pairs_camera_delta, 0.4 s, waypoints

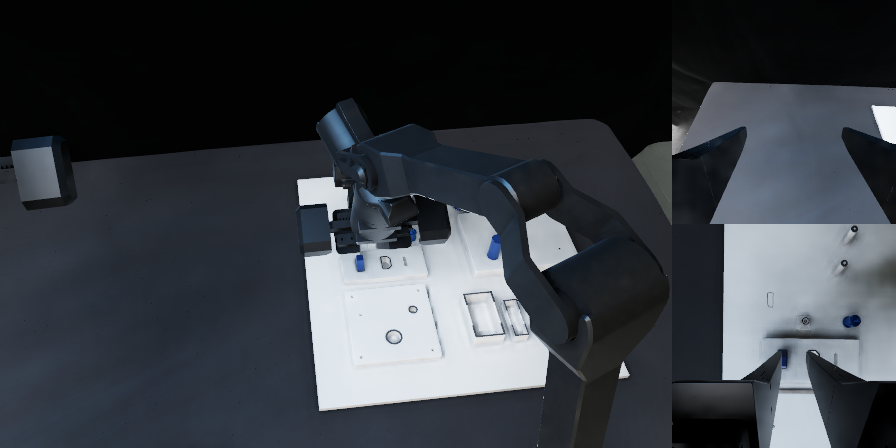R 43 27 822, -3 35 94, 99 -9 7, 22. L -337 -46 601, -12 -16 98, 99 -13 10, 86. Camera 701, -1 -65 -76

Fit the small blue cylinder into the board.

R: position x=+68 y=-37 z=+30 rotation rx=+0.2 ry=-4.8 rz=-5.9 grip=+5 | L: position x=+0 y=+0 z=+0 rotation rx=+0.1 ry=+0.0 rz=+0.0
